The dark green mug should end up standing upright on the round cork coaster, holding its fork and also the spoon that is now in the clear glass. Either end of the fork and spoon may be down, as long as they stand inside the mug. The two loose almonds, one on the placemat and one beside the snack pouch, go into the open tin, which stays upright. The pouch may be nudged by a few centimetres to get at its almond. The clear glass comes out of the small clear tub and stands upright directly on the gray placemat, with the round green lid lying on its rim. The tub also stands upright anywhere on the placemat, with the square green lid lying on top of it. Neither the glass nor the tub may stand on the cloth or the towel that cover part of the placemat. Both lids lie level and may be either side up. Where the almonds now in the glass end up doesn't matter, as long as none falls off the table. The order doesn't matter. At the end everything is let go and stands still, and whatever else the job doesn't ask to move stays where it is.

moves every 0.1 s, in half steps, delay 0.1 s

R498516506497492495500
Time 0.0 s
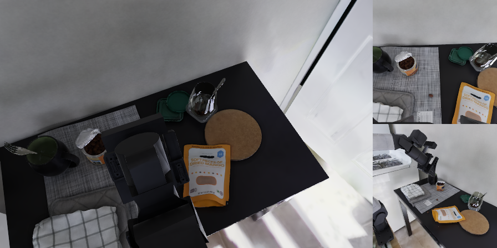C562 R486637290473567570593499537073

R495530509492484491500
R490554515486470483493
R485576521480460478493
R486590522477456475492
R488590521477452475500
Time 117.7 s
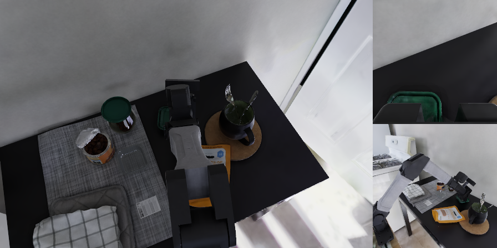C562 R501693351502568574600499497011

R476356488530490505500
R473364477527488505500
R471370457524484502500
R457374458524480502500
R448380459524476502500
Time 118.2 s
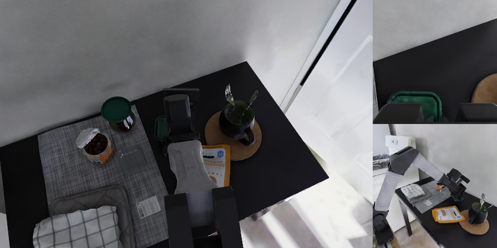C562 R500687340499567574600500501011

R437392463524472502500
R430406465521470502500
R424418472521468502500
R419426478520466504500
R440422496521474502500
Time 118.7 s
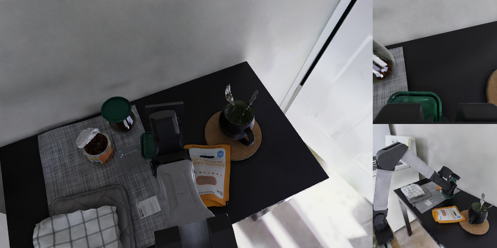C562 R490686327488569572599501516011

R442422503523476504500
R445420509523478504500
R442424506522476505500
R451420511522480505500
R457422514523482507500
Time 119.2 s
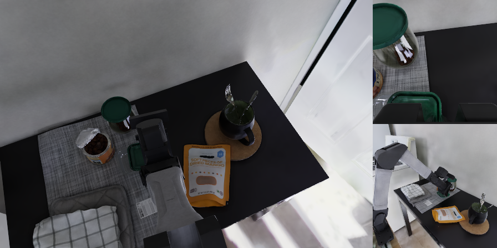C562 R481688321479571567596501529010

R460422516523484507500
R460424516522486505500
R459422518522486505500
R460422519522486505500
R463424519522486505500
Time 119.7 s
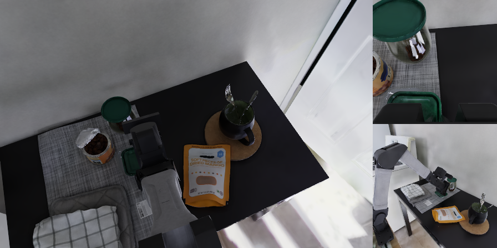C562 R477689320475571566594501534010

R465428520522486505500
R466428518522488505500
R470428519520490507500
R473428522520492507500
R478428523520492507500
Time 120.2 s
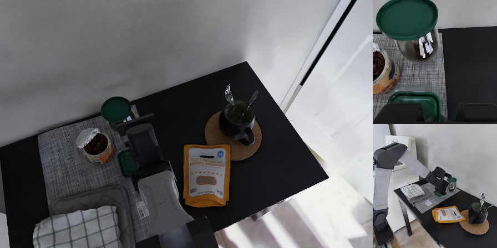C562 R475689319473571565593501537010

R478428523520492507500
R478428523520494507500
R479428524522494505500
R481430523519494506500
R486440520517496504500
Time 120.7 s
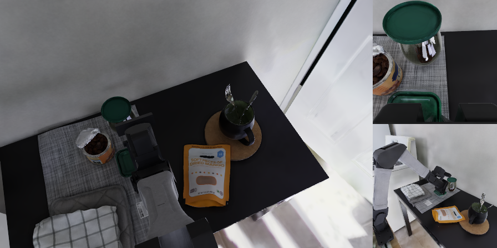C562 R474687319471569567592501539010

R491458516510498503500
R494478513506500502500
R495488512
R498492509
R499496504
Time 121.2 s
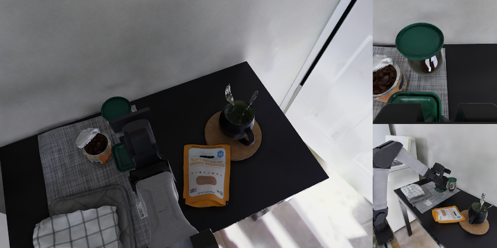C562 R472681322469564570592500540010

hold
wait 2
R500516500
R500528500
R500534500
R504550493494500498500
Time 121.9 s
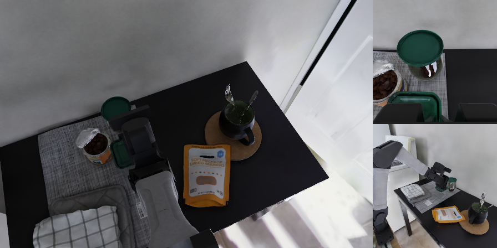C562 R472679323468561572592500540010

R506562487490500497500
R507572482488500495500
R510572479487500494500
R511574475487500494500
R512578473487500494500
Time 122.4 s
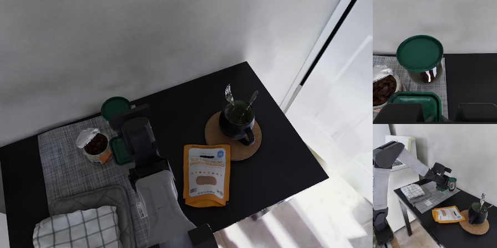C562 R471679325467558574592500540010

R512580473485500493500
R512576471484500494500
R510570472485500493500
R512562473487500494500
R512562473487500494500
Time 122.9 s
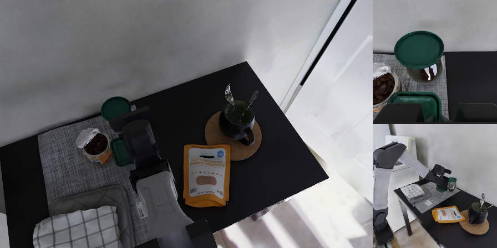C562 R471682325467559574592500540010

R512562473487500494500
R512562473485500493500
R511554475487500494514
R506530487493500496511
R504508495498500499507
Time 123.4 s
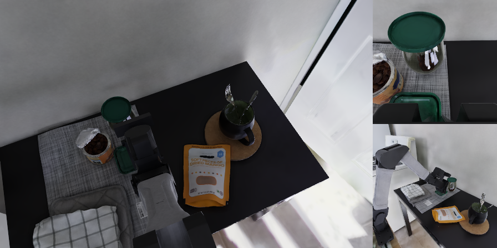C562 R472689322469564570592500540025

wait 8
R499480504504500501500
R498460506507500504500
R497422510515500507500
R495384512523500509500
R501364498523502509505
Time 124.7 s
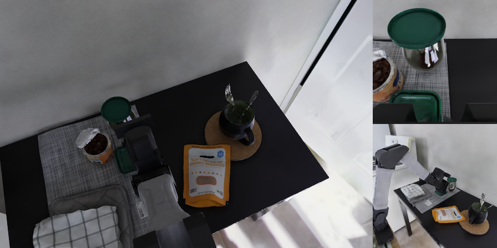C562 R472685322468562572591500540020

R510368482518502507505
R521398457507504504509
R525424443500504500507
R530440434497506500511
R529440435497506500507
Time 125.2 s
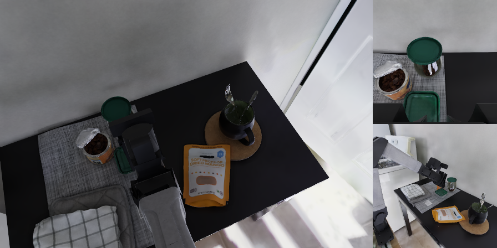C562 R475669315467559574591500540032

R519450459
R517450465502506501507
R517460462500506500507
R519458459500506500500
R512460473503506503500
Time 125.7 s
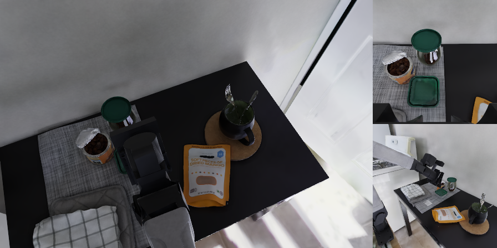C562 R479664305469564571592500540044

R512464476503506503506
R512472476502506501506
R512472476502508501500
R511470481502508501500
R510472482502506501500
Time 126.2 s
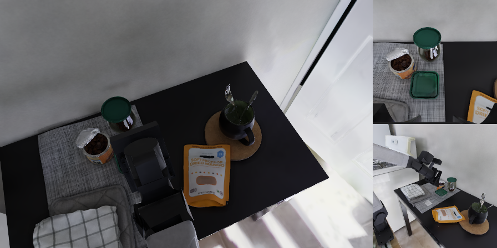C562 R481660300470565570592499540050

R510472482503506503500
R509468484503506503500
R509470484503506503500
R506474490503506503500
R504476495505506504500
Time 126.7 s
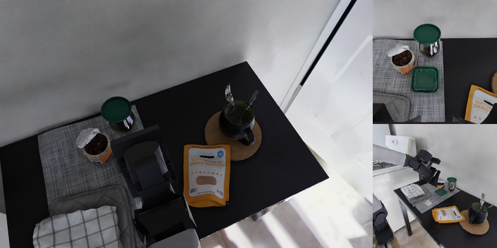C562 R482659297471566569592499540050

R503476497505506504500
R503476497505506504500
R503476497505506504500
R504476498505506504500
R503480500506506502500
R502488501
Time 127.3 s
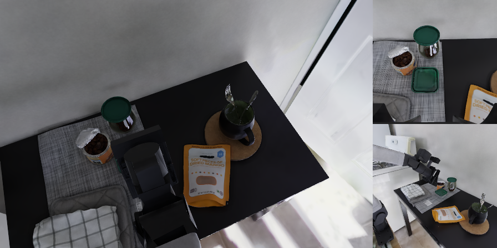C562 R483657296471565571593500538050

R502494501
hold
hold
hold
hold
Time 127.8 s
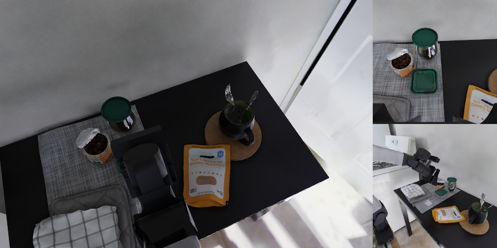C562 R483656296472564571593499537050

hold
hold
hold
hold
hold
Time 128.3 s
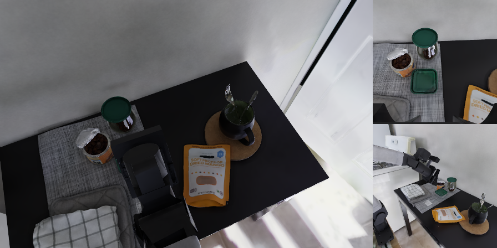C562 R483656296472564571593499537050

hold
hold
hold
hold
hold
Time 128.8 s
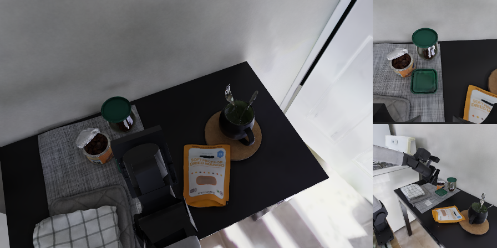C562 R483656296472564571593499537050

done
